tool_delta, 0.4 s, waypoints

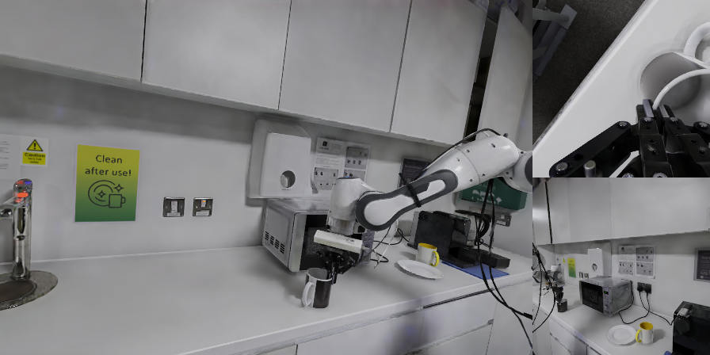R 262 392 814, 0 100 1, -91 -1 41, 7. Camera 484, 1 10 99, 99 -12 0

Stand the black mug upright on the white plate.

R499496468501500500494
